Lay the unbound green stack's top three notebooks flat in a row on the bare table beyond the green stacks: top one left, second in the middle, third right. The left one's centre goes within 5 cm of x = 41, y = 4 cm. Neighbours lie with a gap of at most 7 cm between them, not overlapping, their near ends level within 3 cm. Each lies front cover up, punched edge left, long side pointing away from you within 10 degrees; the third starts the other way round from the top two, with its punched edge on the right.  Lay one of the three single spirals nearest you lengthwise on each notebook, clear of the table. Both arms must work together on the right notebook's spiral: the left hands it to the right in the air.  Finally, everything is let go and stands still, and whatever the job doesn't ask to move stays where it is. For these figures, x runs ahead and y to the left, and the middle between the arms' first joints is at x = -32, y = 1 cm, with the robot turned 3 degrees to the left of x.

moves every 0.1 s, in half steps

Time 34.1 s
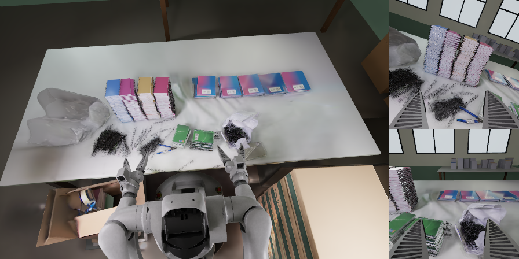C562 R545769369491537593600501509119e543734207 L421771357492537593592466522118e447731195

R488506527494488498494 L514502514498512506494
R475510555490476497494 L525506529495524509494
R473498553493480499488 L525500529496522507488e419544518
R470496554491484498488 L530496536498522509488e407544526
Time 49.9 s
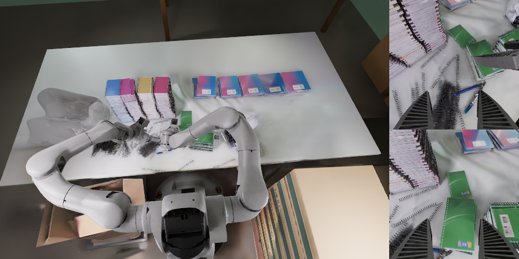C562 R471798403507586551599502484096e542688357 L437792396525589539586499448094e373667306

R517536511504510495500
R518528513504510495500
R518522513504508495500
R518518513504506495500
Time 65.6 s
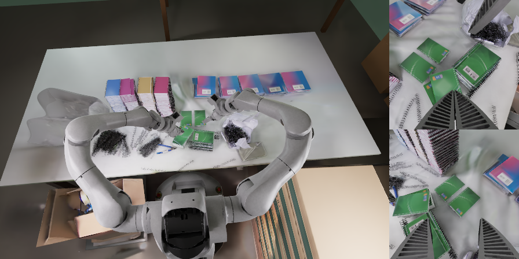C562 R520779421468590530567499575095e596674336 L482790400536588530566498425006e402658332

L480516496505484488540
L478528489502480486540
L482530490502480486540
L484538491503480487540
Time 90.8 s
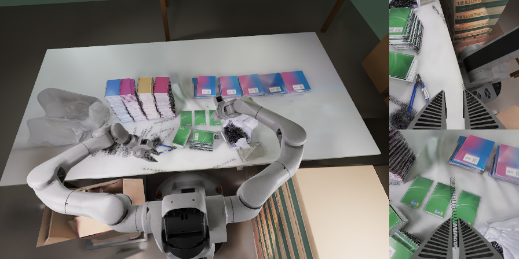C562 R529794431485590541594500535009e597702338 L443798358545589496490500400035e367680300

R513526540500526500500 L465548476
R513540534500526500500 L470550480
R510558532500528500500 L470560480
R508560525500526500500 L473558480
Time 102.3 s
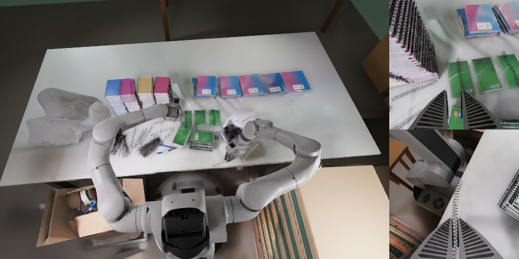C562 R550819367470594483452500588009e611700317 L475795432505589546600499491027e411680343

R485436527500514500500e504472498 L448482459500518500500e435462469
R484428534501514498500 L445482456497518500500e439462464
R491454524500510500500 L467478480500512500500
R489454522500510500500 L484488494
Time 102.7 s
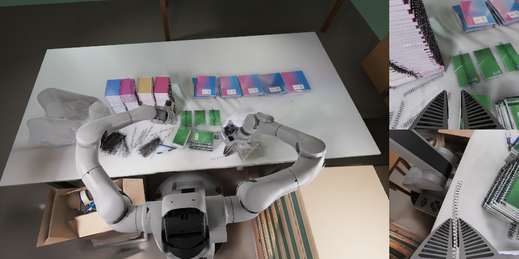C562 R547808372469594486459500591009e612696317 L467792426509589545598499482027e401675338

R488442524500514500500 L497498497
R483430533503514500500
R489454522500510500500e499470504
R484462531500516500500e494466513
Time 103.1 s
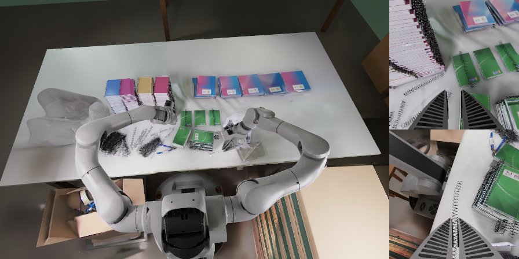C562 R544798376467594488467501595009e612692317 L467792425509589545598499482027e401675337

R477458552501524498500 Le506486500
R477460552501526498500 Le507484501
R476476553501530498500 L507490504
R470490561501534498500 L503498500
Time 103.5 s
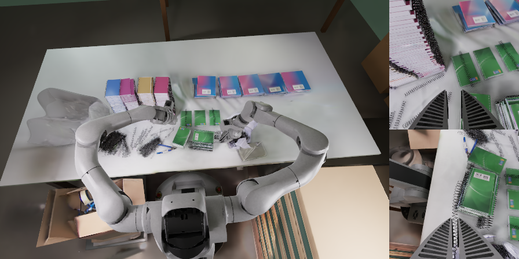C562 R538791387465594496487500599009e609688322 L467792425509589545598500481027e402673337

R481500539500522497500
R486506538500524497500
R476504556498534499500
R486506538498524499500
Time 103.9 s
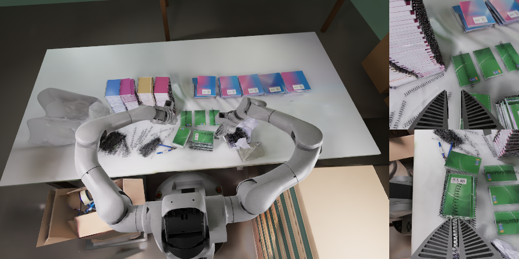C562 R533790396465594502506500600009e606686327 L467792425509589545598500481027e402673337

R487510537500524497500
R476506553500534497500
R486508538498524496500
R487512537497524497500 Le507490501
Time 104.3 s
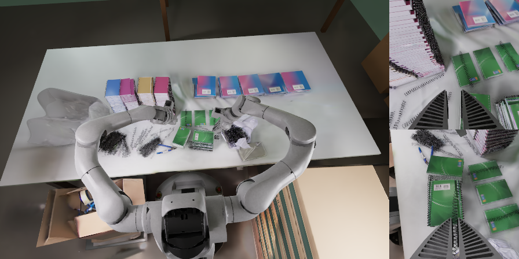C562 R528790405466594509524500597009e602686333 L467792425509589544598499481027e402673337

R476506553498534499500 Le507488501
R487508537500522497500 L503494503
R487512534498522496500e475520526
R477508552498534499500e465524536
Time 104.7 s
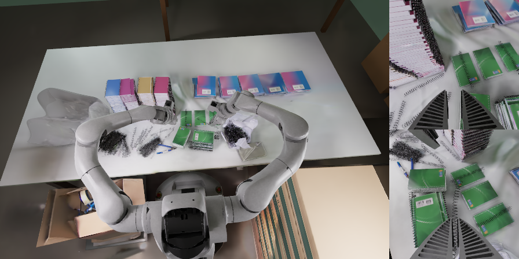C562 R522789415468593516543499590009e596688339 L467792425509589545598499481027e403672338

R490518528497524497500
R490516531497524495500
R476506553498534499500
R486510535500522497500
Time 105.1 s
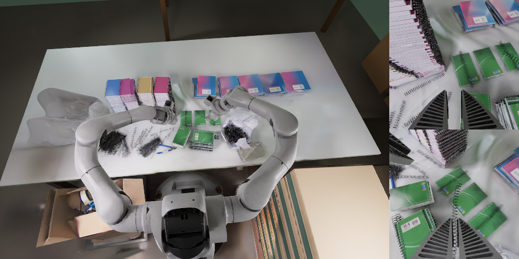C562 R517790424471593522560500580009e589691345 L467792425509589545598500481027e403671338

R489514532498522496500
R476506550497532497500
R483508535497522497500
R483512533498524496500e455528522
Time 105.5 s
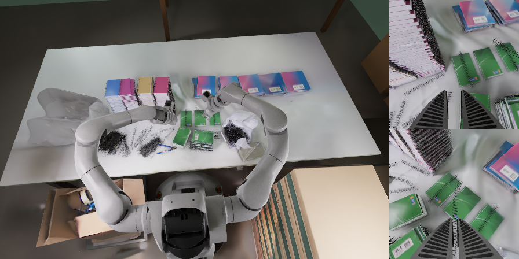C562 R513790433476594526574500567008e580694350 L467792425509589545598499481027e403671338

R476510550500534497500e438534527
R485520527497522497500
R489530522497522497500
R483534535498532499500 Le507490501
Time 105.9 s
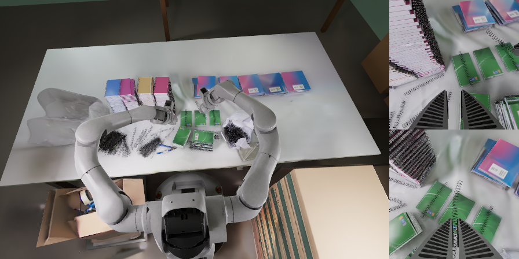C562 R509793441482594529586500551008e571699353 L467792425509589544598499481027e403671338

R483556530498534499500 Le507490501
R487572518501532498500 L502494504
R494562508501524498500
R497562500498522499500
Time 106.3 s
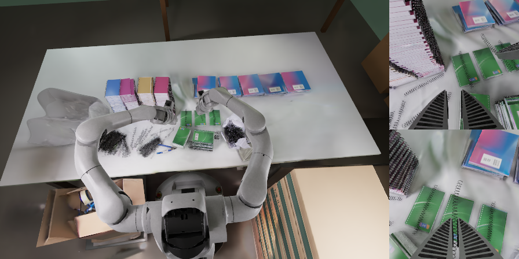C562 R507805444489594533595500532008e564708354 L467792425509589545598499481027e403670338

R499560502498522499500
R498560499500518500500
R498548499500514500500e484542491
R501534498498512499500e485534493
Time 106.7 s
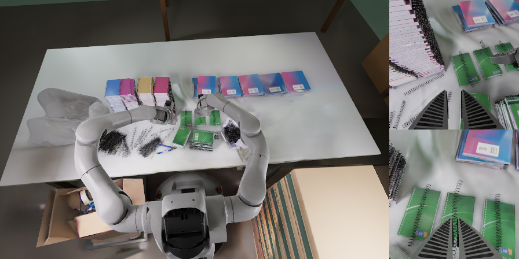C562 R506814445492594534598501520008e561715353 L467792425509589545598500481027e404670338

R507534495500508497500
R504526498501508498500
R500520500500506500500
R498518499498504499500
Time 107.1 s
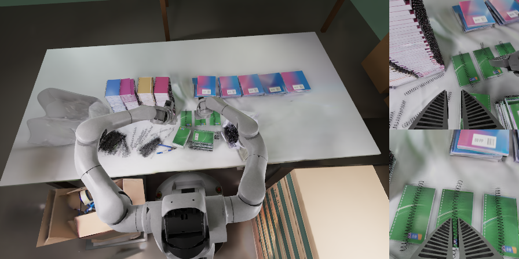C562 R507819445495594534599500515008e559719352 L467792425509589545598499481027e404670338

R497514500500504500500
R497512497500504500500
R501512498500504497500
R500510500501504498500
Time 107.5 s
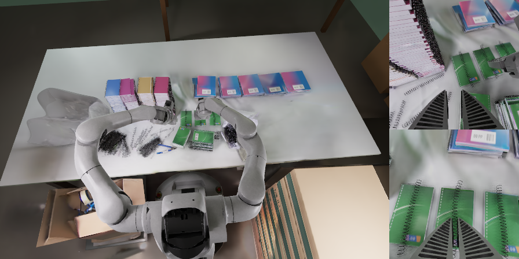C562 R507822445496594534599500512008e558720352 L467792425509589545598499481027e404670338

R497510500
R498506499
hold
hold
hold
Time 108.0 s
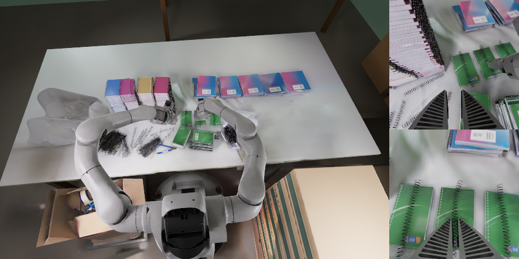C562 R506823445496594534599500511008e557721352 L467792425509589545598499481027e404670338

R500500500498502499521
R500500500498502499521
R501500498498500499514
hold
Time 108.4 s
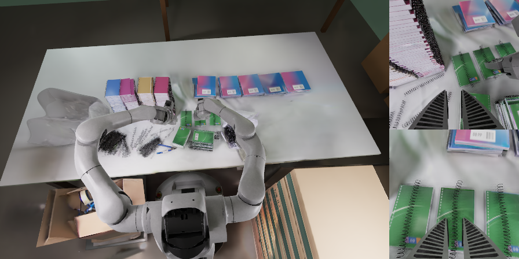C562 R506823445497594534599500510028e556721352 L467792425509589545598499481027e404670338

hold
hold
hold
R501476496
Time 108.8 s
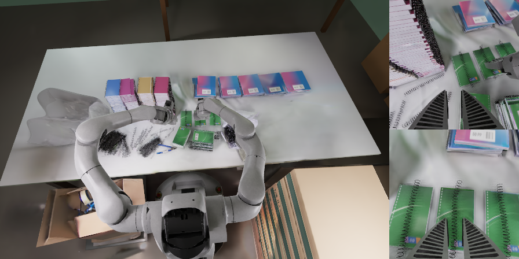C562 R506822444497594534599500510028e557720352 L467792425509589545598499481027e404670338

R501452493
R500418487
R502398479
R505390475
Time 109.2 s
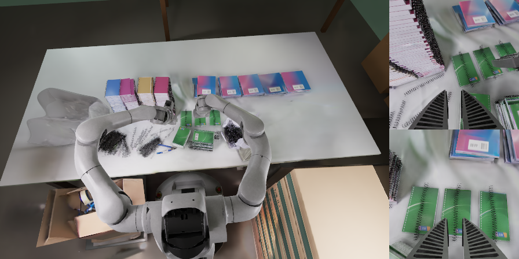C562 R506807440497594533599500510028e564714353 L467792425509589545598499481027e404670338

R507390477
R503432490
R503474503
R502496501
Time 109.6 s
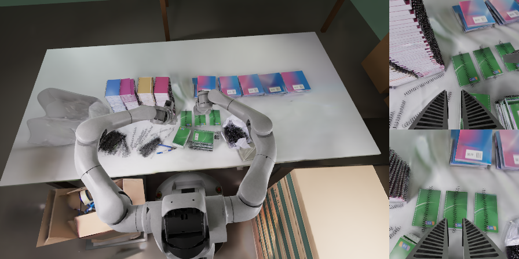C562 R506796438497594533599500510028e569709353 L467792425509589545598499481027e404670338

hold
hold
hold
hold
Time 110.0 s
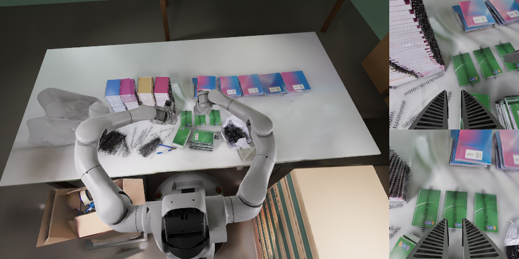C562 R507796438497594533599500510028e569709353 L467792425509589545598499481027e404670338

hold
hold
hold
hold
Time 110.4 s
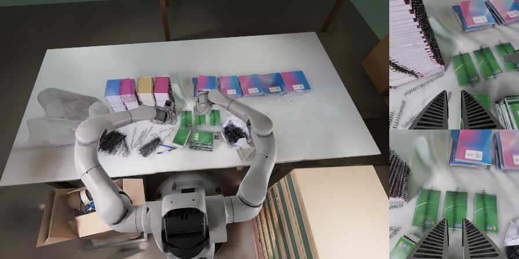C562 R507796438497594534599500510028e569709353 L467792425509589545598499481027e404670338

hold
hold
hold
hold
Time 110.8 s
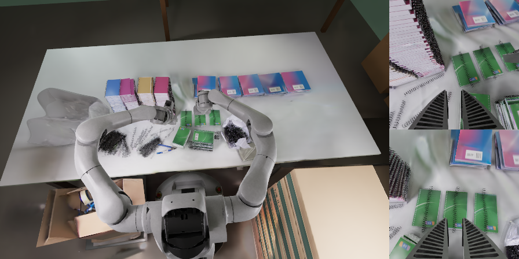C562 R507796438497594534599500510028e569709353 L467792425509589545598499481027e404670338

done
